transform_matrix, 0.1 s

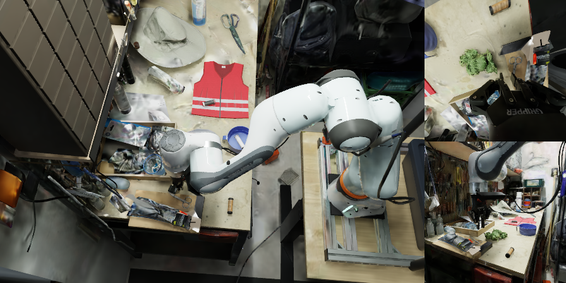R 622 67 87, 0 -1 -100, 34 94 -1, 27. Camera 475 493 1265, 4 -46 -89, -100 -9 0
matrix: -0.939 0.343 0.003 0.622 0.343 0.939 -0.011 0.067 -0.006 -0.009 -1.000 0.087; gripper: 0.027

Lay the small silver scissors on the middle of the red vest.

matrix: -0.932 0.361 -0.008 0.644 0.361 0.932 -0.008 0.097 0.005 -0.010 -1.000 0.070
